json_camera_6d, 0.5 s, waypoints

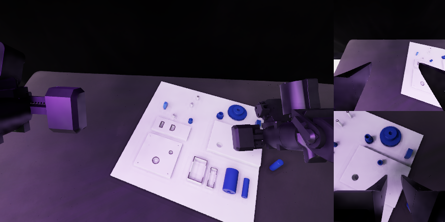R 251 71 528, -3 13 99, 100 -5 3, 25. L -205 -23 336, 6 -26 96, 100 6 -5, 86. Camera 540, 0 -58 -82
{"right": {"position": [0.251, 0.071, 0.528], "rotation": [-0.056, -0.990, 0.132, 0.998, -0.052, 0.034], "gripper": 0.025}, "left": {"position": [-0.205, -0.023, 0.336], "rotation": [0.049, -0.965, -0.259, 0.997, 0.064, -0.047], "gripper": 0.086}}

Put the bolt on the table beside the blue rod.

{"right": {"position": [0.217, 0.051, 0.559], "rotation": [-0.102, -0.986, 0.128, 0.993, -0.094, 0.065], "gripper": 0.027}, "left": {"position": [-0.205, -0.023, 0.336], "rotation": [0.050, -0.965, -0.259, 0.997, 0.064, -0.047], "gripper": 0.086}}
